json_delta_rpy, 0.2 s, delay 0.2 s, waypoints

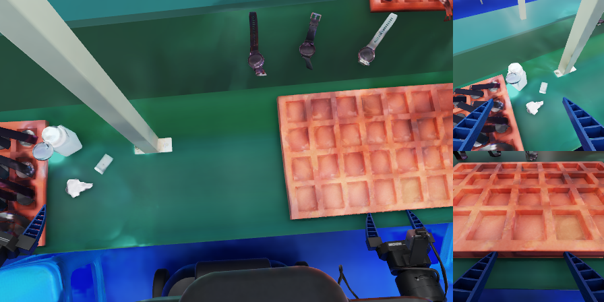R 166 -423 21, 86 1 -51, 0 -100 -1, 95. L 251 418 240, 77 -30 -56, -37 -93 -2, 102. Camera 182 -4 1040, 18 -1 -98, -8 -100 0

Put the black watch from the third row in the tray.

{"right": {"position": {"x": -1.0, "y": -0.1, "z": 25.7}, "rotation": {"roll": -0.1, "pitch": -0.4, "yaw": 0.1}, "grip": 0.94}}
